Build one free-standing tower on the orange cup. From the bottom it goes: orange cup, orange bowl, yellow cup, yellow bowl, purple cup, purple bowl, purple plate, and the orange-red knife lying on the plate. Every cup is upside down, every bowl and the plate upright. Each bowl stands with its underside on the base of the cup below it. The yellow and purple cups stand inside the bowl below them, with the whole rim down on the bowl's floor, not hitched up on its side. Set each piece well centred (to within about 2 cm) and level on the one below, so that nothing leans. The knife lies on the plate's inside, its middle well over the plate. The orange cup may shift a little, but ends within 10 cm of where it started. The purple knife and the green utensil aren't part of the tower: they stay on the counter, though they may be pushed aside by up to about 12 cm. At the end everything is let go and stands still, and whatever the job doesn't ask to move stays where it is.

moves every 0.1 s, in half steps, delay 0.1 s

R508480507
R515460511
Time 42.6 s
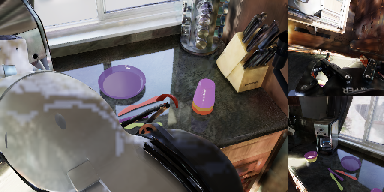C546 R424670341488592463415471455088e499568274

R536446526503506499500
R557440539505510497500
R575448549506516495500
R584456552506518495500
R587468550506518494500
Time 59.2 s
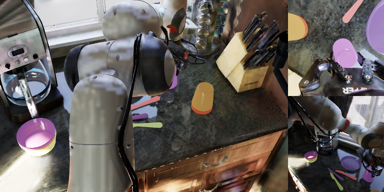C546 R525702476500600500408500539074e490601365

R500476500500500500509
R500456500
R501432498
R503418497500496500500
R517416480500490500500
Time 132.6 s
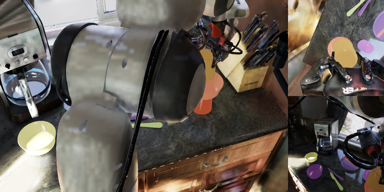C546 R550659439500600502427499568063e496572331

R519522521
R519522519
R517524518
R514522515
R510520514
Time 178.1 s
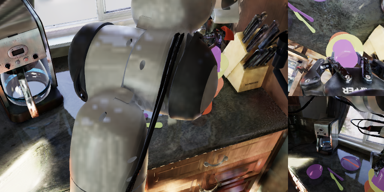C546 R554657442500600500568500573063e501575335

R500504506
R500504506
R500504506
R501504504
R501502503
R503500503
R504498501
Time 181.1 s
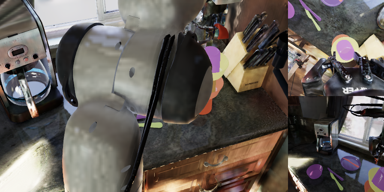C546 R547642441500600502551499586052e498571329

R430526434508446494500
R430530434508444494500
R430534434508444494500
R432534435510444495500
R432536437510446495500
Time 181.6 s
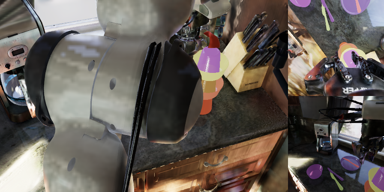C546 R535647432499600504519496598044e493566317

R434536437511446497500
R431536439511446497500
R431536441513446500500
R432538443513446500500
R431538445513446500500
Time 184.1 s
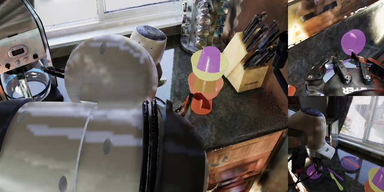C546 R483685395475597501404475513044e490564289

R493528496504488499500
R494526498504494499500
R494524500504496499500
R496522501506498500500
R497522501
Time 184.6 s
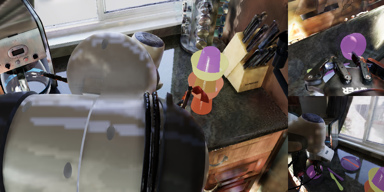C546 R481689393474597499404474506044e490564292

R499520502
R499520502
R499520502
R499516502
R501512503
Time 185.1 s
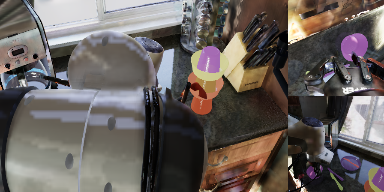C546 R481692393474596500404474506044e490564293

R501508503
R501504503
R501504503
R501504503
hold
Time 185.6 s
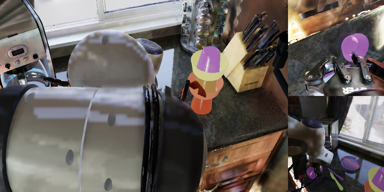C546 R481693393474596500404474506044e490563294

hold
hold
hold
hold
R500496500
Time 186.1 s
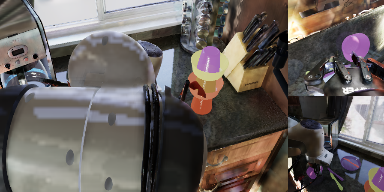C546 R481693393474597502404474505044e490563294

R500496500
R500496500
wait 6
R496516499
R492532500
R492532500
R492538504
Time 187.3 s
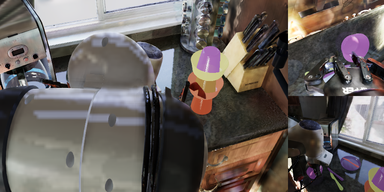C546 R480694393473596502404473505044e490564294

R494540506
R496534507
R498534508
R498530508
R500526508
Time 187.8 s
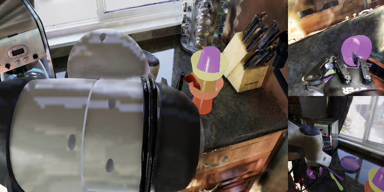C546 R478699392473596502404473505044e490563297

R500526508
R500528508
R498528508
R498526508
R500522508
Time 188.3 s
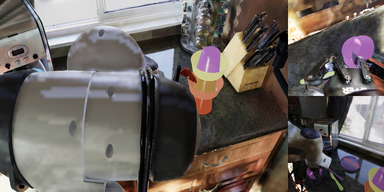C546 R478702392473596502404473505044e489563300

R501516509
R502514507
R501510509
R501510509
R501510509
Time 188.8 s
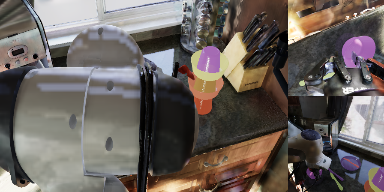C546 R477703392473596502404473505044e489564302

R502510507499500497460
R502508507499500497460
R502504507498500499460
R500500506500500500469
R501498504500500500478
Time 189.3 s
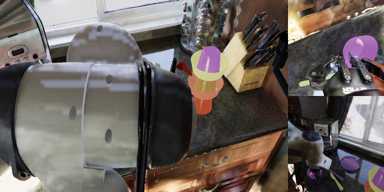C546 R478705393474597501404474505017e489564304

R500498500500500500488
hold
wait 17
R504476501
R507454504
R525440514500514500498
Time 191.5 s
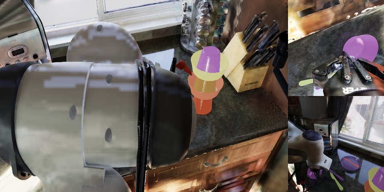C546 R478704393474597501404474505002e489564303

R542430526500530500498
R554432529499544497498
R556436530499550497498
R554440529497554497498
R552442529497554497498
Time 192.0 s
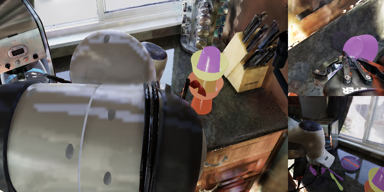C546 R484693397474596508407473525002e490564294

R551442531497554497498
R549440530497554497498
R549438532497554497498
R549436532497556497498
R549434530497556497498
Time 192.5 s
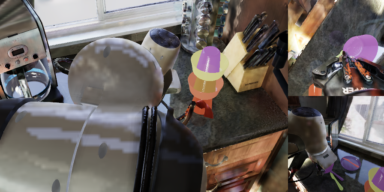C546 R493682403477596516422472556002e489564288

R549434530495556496498
R549432530495556496498
R549432530495556496498
R549432532495554496498
R551430533495554496498
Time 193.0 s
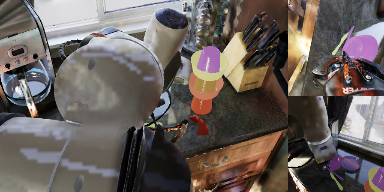C546 R502669408484596523447472580002e486564283

R551430533495556496498
R552428533495556496498
R552428535495556496498
R554426536495556496498
R555426538495556496498
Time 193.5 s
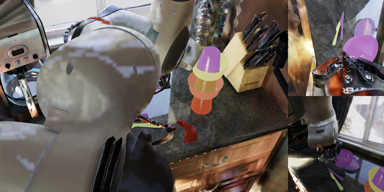C546 R511655412493596527478472594002e483565282

R557428539494556498498
R560430542494556498498
R565432548494556498498
R569438553494554498498
R571444556494552500498
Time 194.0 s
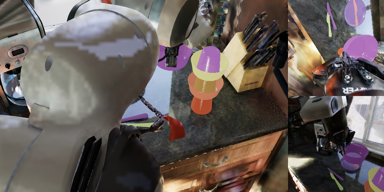C546 R522639416503596528512472595002e480564285

R574456559494550500498
R575464561492548500498
R573480561492542500498
R567490559494536500498
R548502548494524500498
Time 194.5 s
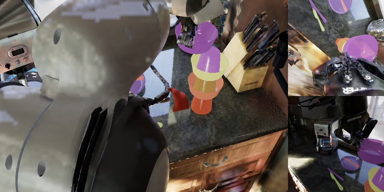C546 R534629422510596526540472587002e482564293

R543510545494522500498
R538512539494520500498
R531512535494516498498
R529516534494510498498
R526518531494506498498
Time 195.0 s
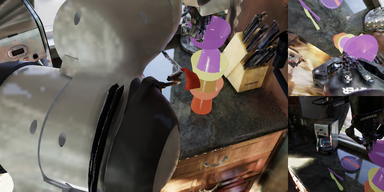C546 R541628426513596524551473582002e485563300

R522518530496504499498
R523520528
R523522528
R521522527
R520524529
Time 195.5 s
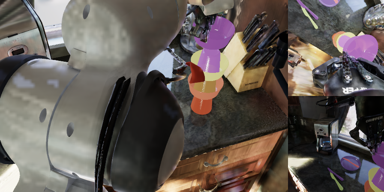C546 R544629428513596523552473581002e486564302

R518526529
R516524528
R514520528
R514516528
R513514527
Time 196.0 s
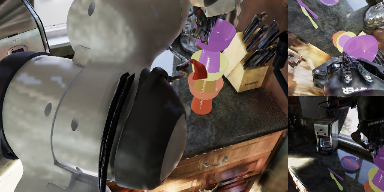C546 R545631428513597522553474581002e487564304

R511512524
R507510517
R503504509
hold
R496496499
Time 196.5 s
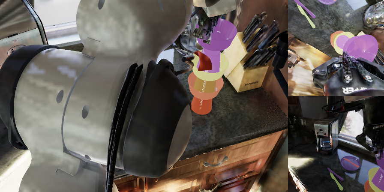C546 R547633432514597522552474581002e488564307

R497496497
R497498495
R498500493
R498500493
R498500493
R498500493
R498500493
R496500492
R496502492
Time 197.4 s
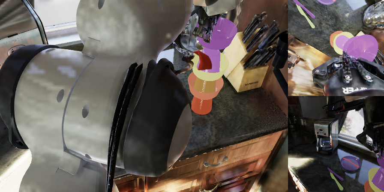C546 R547632432514596522552474581002e488564307

R497502495
R497502495
hold
hold
hold
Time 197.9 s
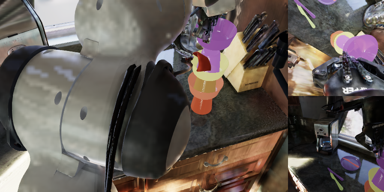C546 R547632431514596522553474581002e488564307

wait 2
R498512499
R498520499
R498520499
R499522502
R500520506
R500516506
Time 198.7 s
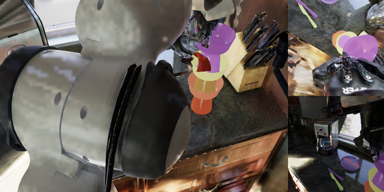C546 R546636430514597520553476581002e488564306

R500516508
R501516509
R501516509
R501514509
R501510511
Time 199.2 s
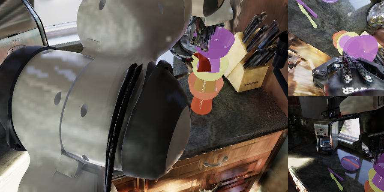C546 R546639430513597520553476581002e488564306

R501506511
R501502511
R501500511
R501500511
R501500511
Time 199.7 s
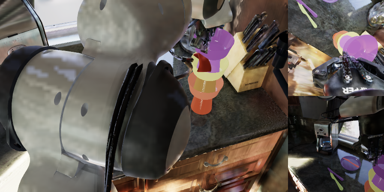C546 R546640430514597521553475581002e488564306

R501500509
R500502506
R501502504
hold
hold
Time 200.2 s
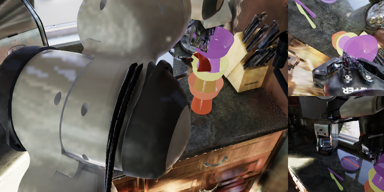C546 R546640431514597522552474581002e488564306

hold
R502500501497500501535
R502500501497500501535
R502500501497500501532
R502500501497500501523
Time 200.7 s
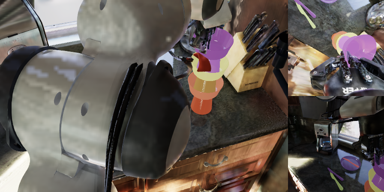C546 R546640431514597522552474581019e488564306

R499480497497500501514
R496460492500500500505
R476450490500496500491
R454448488500494500491
R428462488501484498494
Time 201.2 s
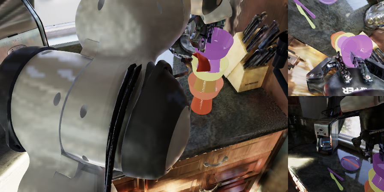C546 R545636431514596523552473581031e488564306

R411476489503476499500
R404502491503468497500
R404522491505464497500
R413542498507464498500
R420554502509464499500
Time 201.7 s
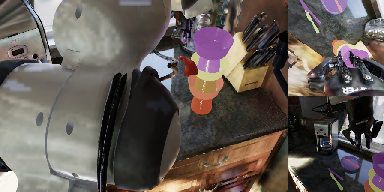C546 R530633433513596526539471588028e485563301

R427566504510462501500
R432570508510462503500
R439572508511464504500
R444574512511464504500
R447576515511464504500
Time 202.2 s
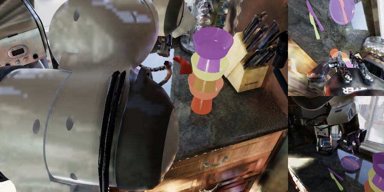C546 R518646436508594532518467593028e484563300

R452580519510464503500
R456580520510464503500
R459580523510466503500
R461580523511466504500
R461580523511466504500
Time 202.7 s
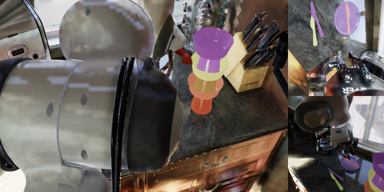C546 R509661440500593537498463593028e485564305

R464580522510466503500
R464580522510468503500
R466580523510468503500
R467580525510468503500
R469578524510470501500
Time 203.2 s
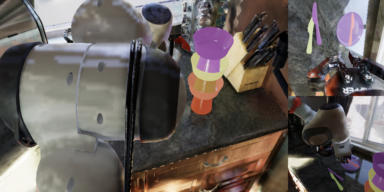C546 R501677444490591541480458588028e487566315

R471574525510472501500
R476564524510474501500
R477556526508476500500
R486534523508484500500
R489528522508488502500
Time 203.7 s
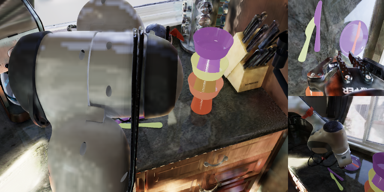C546 R495690446482589541466455582028e487569326

R488524519508488502500
R491518516506490502500
R493518515506494502500
R496518513506496502500
R498514512
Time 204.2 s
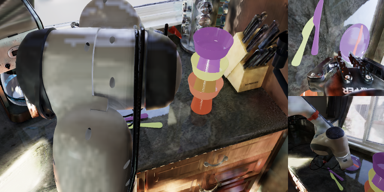C546 R493695448479589541461453579028e488571330

R498514512
R501514511
R501512511
R501512509
R503512509
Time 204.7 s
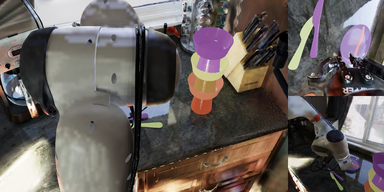C546 R491699448478588542460453579028e488572333

R504508508
R504504508
R506500508
R504496508
R505496506
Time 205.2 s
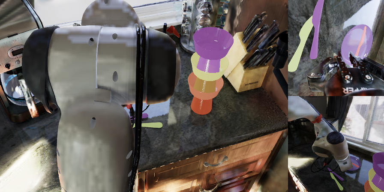C546 R491700449478588542460453579028e488573335

R505496504
R503498503
hold
hold
hold
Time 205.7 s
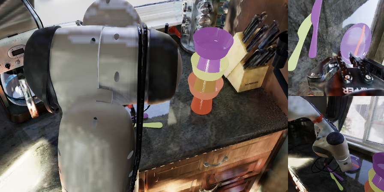C546 R492700449478587543461451578028e488573335

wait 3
R494516505
R491530510
R491530510
R491534514
R491532514
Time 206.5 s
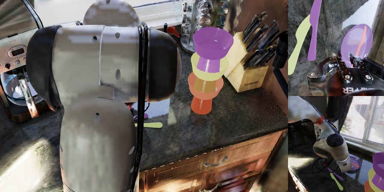C546 R491703450478587543461451578028e488574337

R494524513
R494522513
R496518513
R496514511
R496514511
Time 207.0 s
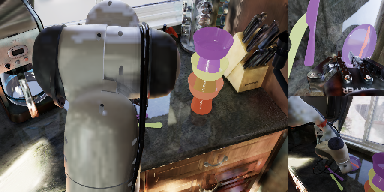C546 R489708452478588543461452578028e488577341

R497514510
R497514510
R497514510
R500510506
R501506504
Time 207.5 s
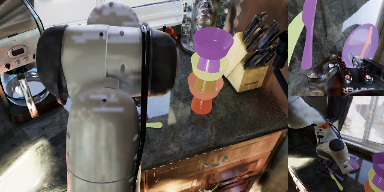C546 R489710453478588543461452578028e489578344

hold
hold
hold
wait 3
R500500500500500500471
R500500500500500500471
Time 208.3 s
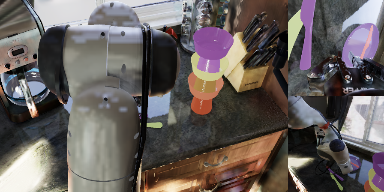C546 R489711454478587543461451578027e489579345

R500500500500500500475
R500500500500500500484
R500500500500500500494
R500500500500500500494
R500478500500500500494
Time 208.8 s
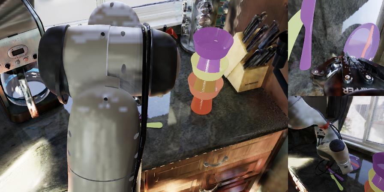C546 R489711454478587543461451578006e489579344

R500454500
R503416497498506499494
R505384491498512499494
R505358478497520501494
R505346464497524503494
R509346450494528505494
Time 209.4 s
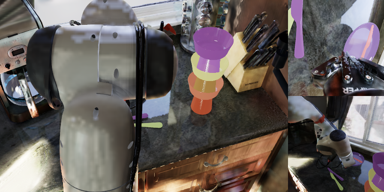C546 R491696458482587547465450579006e487574337

R516350442492532504494
R521354440492534504494
R525360439492536504494
R530364438492538504494
R536366438493540502494
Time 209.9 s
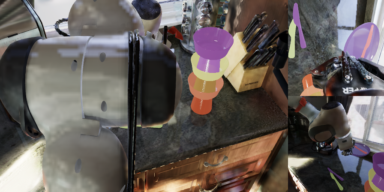C546 R495667455491586550481450584006e486566318

R547370437493542502494
R553372437494542500494
R561376439496544501494
R565378441496546501494
R568394444494544500494
